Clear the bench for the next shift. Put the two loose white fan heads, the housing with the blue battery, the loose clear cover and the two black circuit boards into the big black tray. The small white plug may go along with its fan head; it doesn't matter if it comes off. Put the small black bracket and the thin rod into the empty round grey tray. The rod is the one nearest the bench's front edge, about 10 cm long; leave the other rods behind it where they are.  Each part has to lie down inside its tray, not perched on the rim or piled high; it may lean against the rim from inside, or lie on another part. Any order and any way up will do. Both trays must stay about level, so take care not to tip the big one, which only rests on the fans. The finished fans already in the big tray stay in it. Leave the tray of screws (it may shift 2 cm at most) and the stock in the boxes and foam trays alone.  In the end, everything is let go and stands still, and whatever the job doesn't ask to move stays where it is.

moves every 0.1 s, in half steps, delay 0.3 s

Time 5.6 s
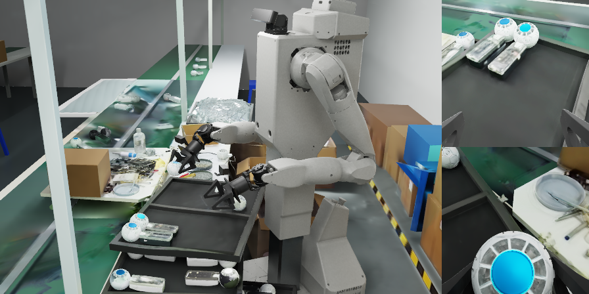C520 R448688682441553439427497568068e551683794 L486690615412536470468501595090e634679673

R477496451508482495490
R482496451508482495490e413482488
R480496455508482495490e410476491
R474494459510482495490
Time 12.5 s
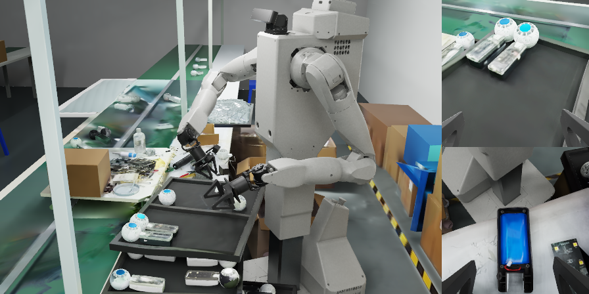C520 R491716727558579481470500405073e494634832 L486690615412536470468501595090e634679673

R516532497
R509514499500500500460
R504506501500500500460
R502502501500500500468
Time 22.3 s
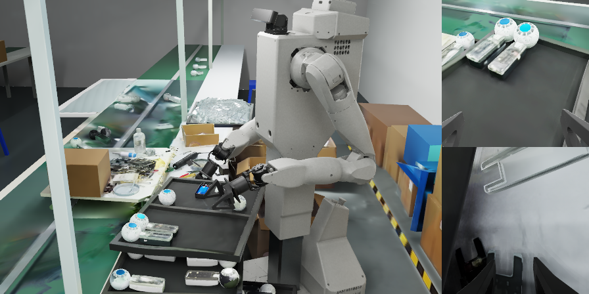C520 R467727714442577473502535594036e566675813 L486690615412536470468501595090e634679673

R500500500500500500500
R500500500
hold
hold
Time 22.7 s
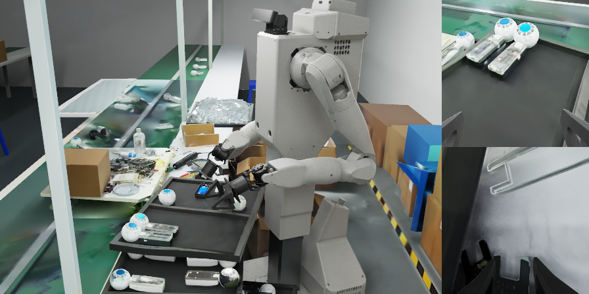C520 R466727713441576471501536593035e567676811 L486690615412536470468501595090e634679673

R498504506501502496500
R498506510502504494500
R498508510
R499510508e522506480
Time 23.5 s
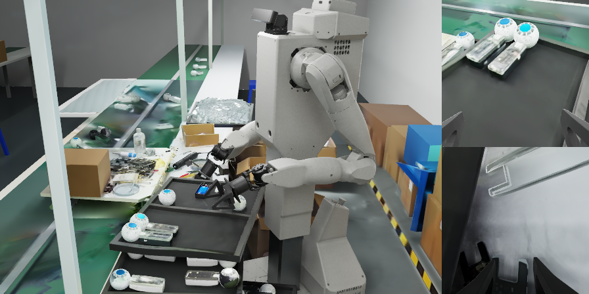C520 R464727715441576473503535594021e568676810 L486690615412536470468501595090e634679673

R504502501501500498493
R502502501500500500493
R502500501
hold
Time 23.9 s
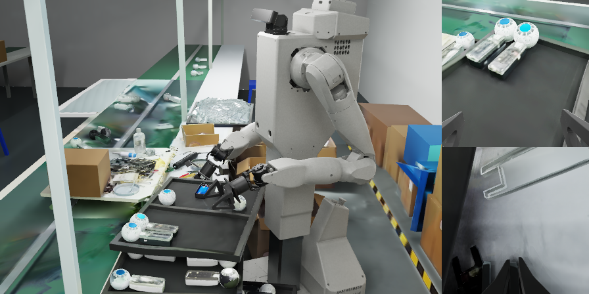C520 R465728714442577473503535593008e570676809 L486690615412536470468501595090e634679673

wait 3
R501492504
R501482509
R506456524
R504430536e538490505
R500398534e545494493
R504386523
R507390479496486499493
R494400468497476501493e486516474
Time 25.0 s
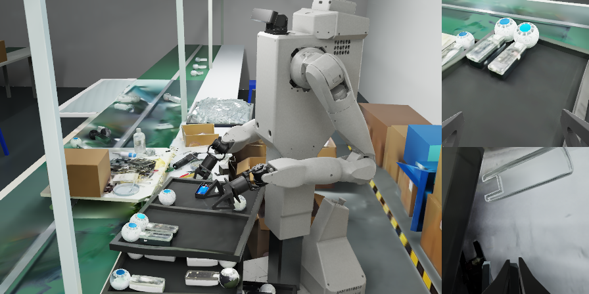C520 R465717723442578476503532595008e573675811 L486690615412536470468501595090e634679673

R469424457499464504493e445520480
R457440442497456503493
R459452426495450502493
R451456442500452506493e346484542
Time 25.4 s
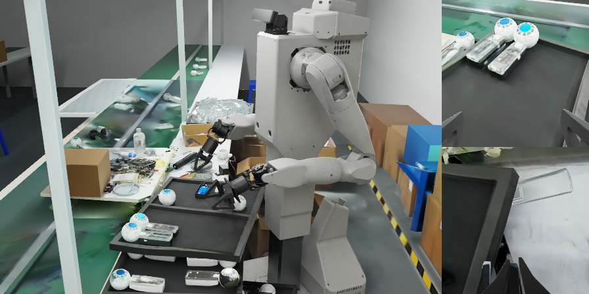C520 R467699718448579466489533594008e570676810 L486690615412536470468501595090e634679673

R456464452500458506493e348470549
R466468454501458504493e353462547
R464472466502464505493e372460537
R466474471502470505493e388462528
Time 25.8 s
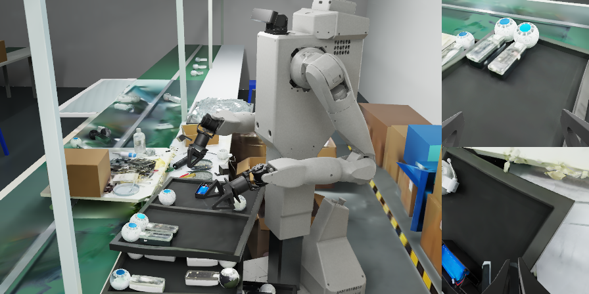C520 R463693703462577449461537584008e551676812 L486690615412536470468501595090e634679673

R473478475501476504493
R476482479501480504493
R482486479501482504493e422460521
R489490477499480502493e416450525
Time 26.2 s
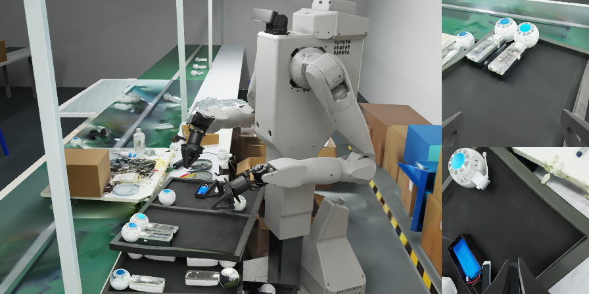C520 R459690697474577442443536574008e531670818 L486690615412536470468501595090e634679673

R483484483499480504493
R462478493502486507493
R476488485501486504493e433460508
R494492475497482501493e431454509
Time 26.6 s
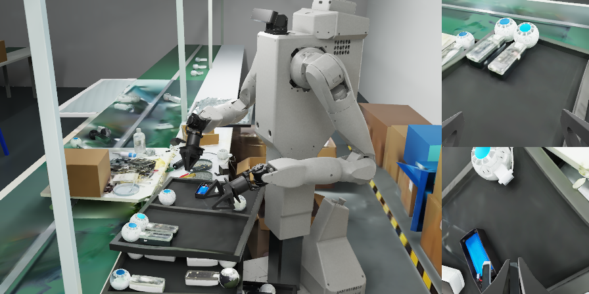C520 R460690692483577438433537564008e519664820 L486690615412536470468501595090e634679673

R489486477499480502493e431452509
R465480492502486507493
R464480487500486506493
R482486479499484504493e444462495
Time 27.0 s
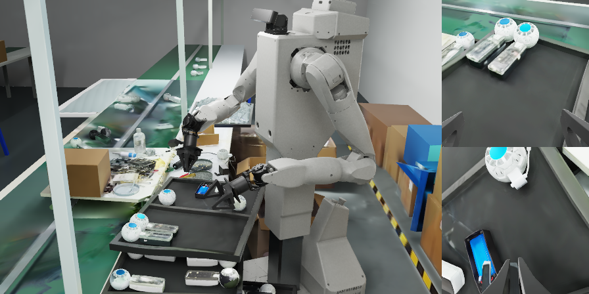C520 R461691688492577437426538555008e509658821 L486690615412536470468501595090e634679673

R494494476499482502493e437454497
R483488477499480504493e436452494
R463480480498482506493
R461482479497484508493
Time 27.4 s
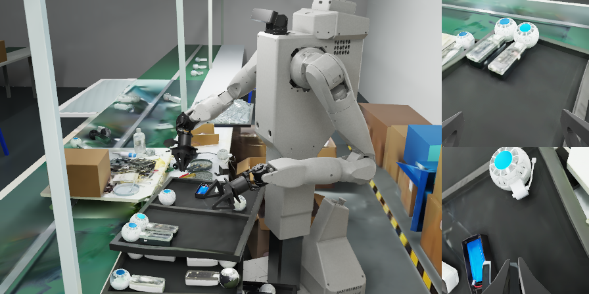C520 R461691684499577437420537547008e500652820 L486690615412536470468501595090e634679673

R478492477499484504493e447460483
R491500478499482502493e444454484
R491506473499480502493e444456480
R474504472498482506493e448464473
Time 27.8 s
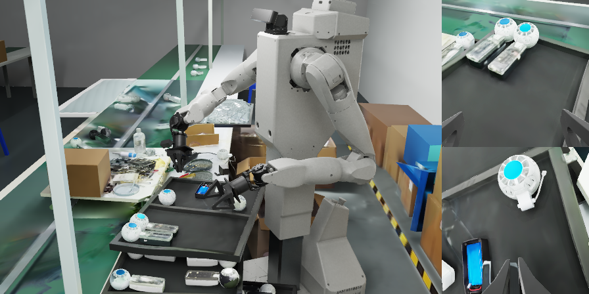C520 R455690682504577437414535537008e491646818 L486690615412536470468501595090e634679673

R466512471497488508493
R477520468498488506493
R500540464497492501493e472496465
R511556464e479502465
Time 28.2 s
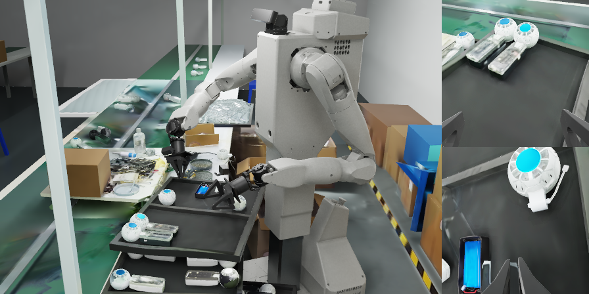C520 R453695679511578438410534527008e483641814 L486690615412536470468501595090e634679673

R506544477
R493524483
R498512493
R503508497e488486498
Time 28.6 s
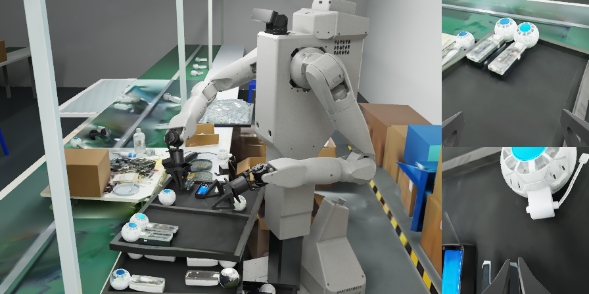C520 R456707674515578439410536524008e480641809 L486690615412536470468501595090e634679673

R505504498500498500514e487484500
R498494499500498500511
R485484495499500504509
R486490497
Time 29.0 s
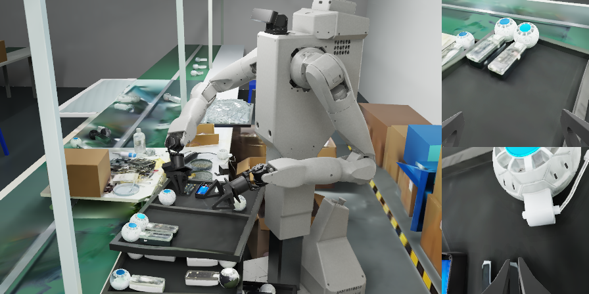C520 R459710673516577438410536523009e480641808 L486690615412536470468501595090e634679673

R492494497
R492494497
R495494496
R496496499
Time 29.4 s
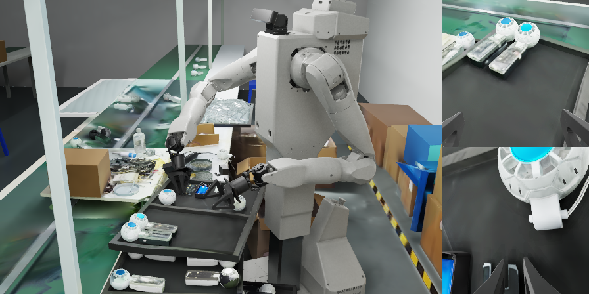C520 R458709673515577438409536523018e479640808 L486690615412536470468501595090e634679673

hold
hold
hold
R499484497
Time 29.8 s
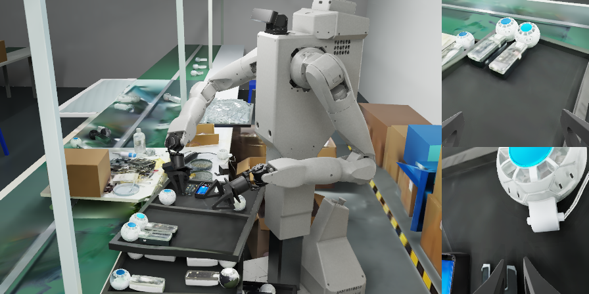C520 R457709673514577438409535522018e479640808 L486690615412536470468501595090e634679673

R498470499
R502442505497500501500
R509420512495500502500
R523436542492502510495e509454563
R538462565490504516495e527454584
R552488580490506516494
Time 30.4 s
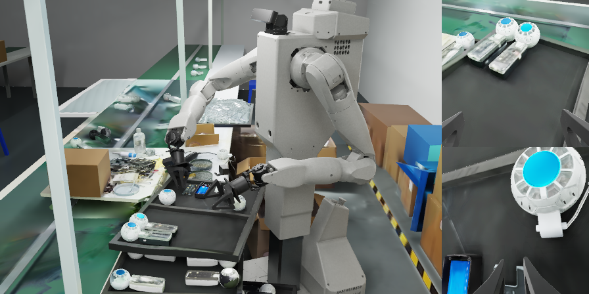C520 R458699672514576436409535521018e479637811 L486690615412536470468501595090e634679673

R554504585490506516500
R562518586490504516500
R566520588489504517500
R565524590487506519500
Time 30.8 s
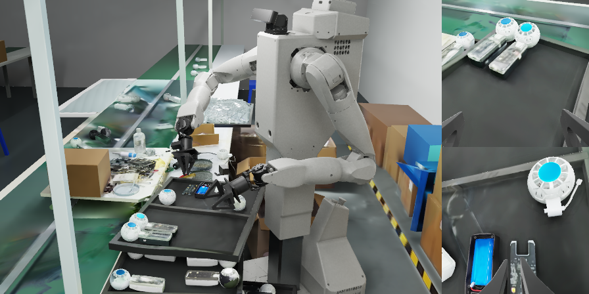C520 R464691683501571429405524522010e485630826 L486690615412536470468501595090e634679673

R567530592487506519500
R568552595488506517500
R569568593488506517500
R558590574491504514500
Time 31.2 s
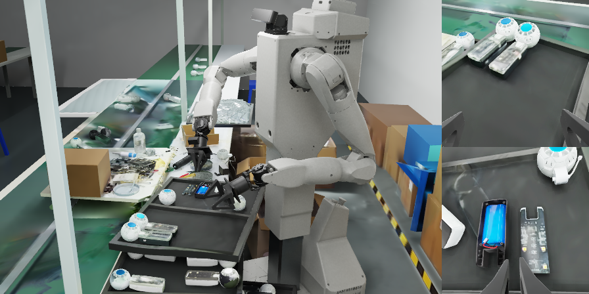C520 R475694699488562422403511523010e497624841 L486690615412536470468501595090e634679673

R547608557495504509500
R523598523498504506500e526548492
R517576489e516560478
R511548474
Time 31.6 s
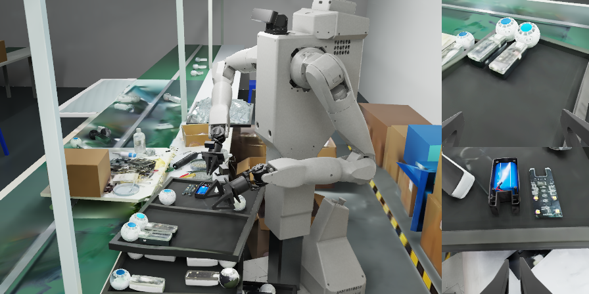C520 R485710715479555419403501526010e507622848 L486690615412536470468501595090e634679673

R514532473
R505512485
R505504493
hold
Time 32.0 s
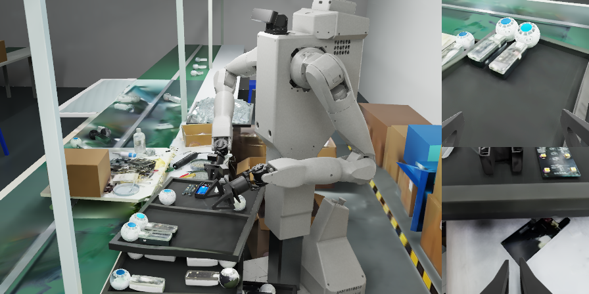C520 R486720711478554418404501527010e509629846 L486690615412536470468501595090e634679673

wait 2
R498508493
R495514483
R490522469
R490522450
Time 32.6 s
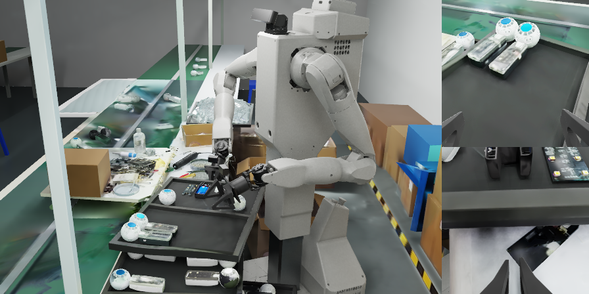C520 R487721710478553418404501526010e508632844 L486690615412536470468501595090e634679673

R494512453
R495502462
R494506476
R494516481
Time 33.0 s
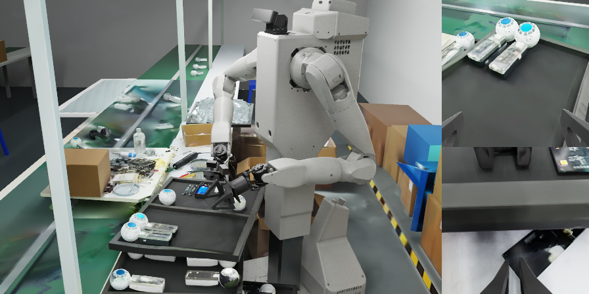C520 R485726704478554419404501526010e507636840 L486690615412536470468501595090e634679673

R494520487
R497516490
R502520494
R502524501
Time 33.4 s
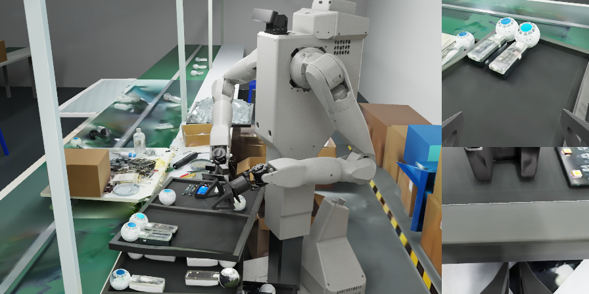C520 R484727701478553418404501526010e506640837 L486690615412536470468501595090e634679673

R498522510
R498520518
R492520533509500499500
R488518545511500498500
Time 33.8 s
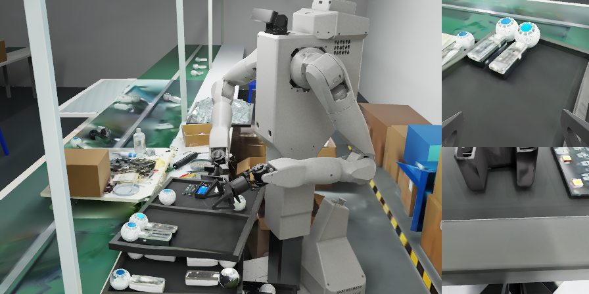C520 R483727699478551417404500526010e506641836 L486690615412536470468501595090e634679673

R483518553517500495500
R478520562524502494500
R475520563530502494500e506474524
R477518564532502493500e505474521
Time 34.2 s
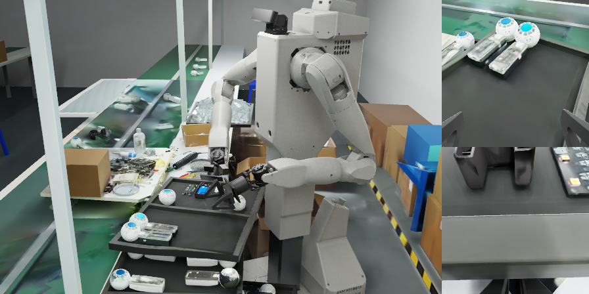C520 R482727702480553418403501525010e505639837 L486690615412536470468501595090e634679673

R485520558531502492500
R495516549526502492500
R495504537518502496500
R498492529512504496500
